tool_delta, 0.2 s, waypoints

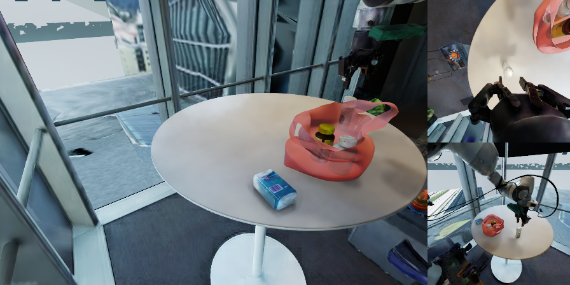R 458 213 697, 0 100 0, -98 0 -18, 53. Camera 375, -3 51 86, 100 5 0

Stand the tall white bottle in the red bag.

R502499520500500502501
